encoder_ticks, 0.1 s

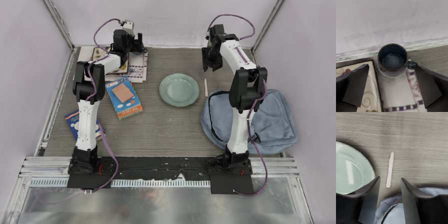R joints 8 121 109 -53 3 3, 478 -245 115, 43 1 -90, 7 -100 2, 41. L joints -12 137 105 18 -2 0, 666 168 114, 95 -17 -27, -18 -98 0, 86. Camera -184 -14 863, 47 -2 -88, 0 -100 2
2142,3425,3288,1450,2082,2080,41,1916,3612,3242,2247,2030,2046,86

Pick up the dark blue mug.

2144,3436,3279,1463,2070,2079,42,1920,3672,3346,2202,2047,2055,87
